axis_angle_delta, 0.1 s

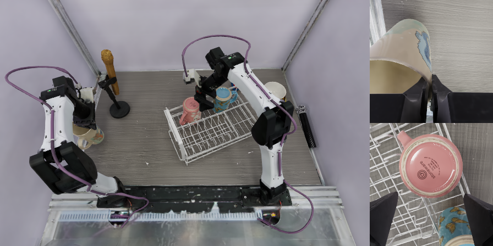R 382 -40 184, -2 62 -78, 100 1 -2, 89. L 268 419 171, 27 4 -96, 6 -100 -2, 6. Camera -113 16 856, 49 2 -87, -1 -100 -2

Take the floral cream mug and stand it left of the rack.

right position: 0.2 0.2 0.5; rotation: 0.77 -0.62 -0.14 1.0
left position: -1.3 0.4 -1.0; rotation: 0.00 0.84 0.54 4.6; gripper: 0.0
